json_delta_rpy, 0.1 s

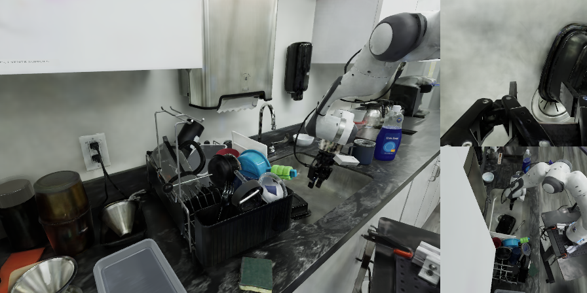R 428 -430 92, 17 21 -96, 39 88 26, 52. Camera 244 552 622, 55 -76 -35, -81 -58 -1

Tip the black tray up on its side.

{"arm": {"rotation": {"roll": 0.0, "pitch": 0.1, "yaw": -0.1}}}
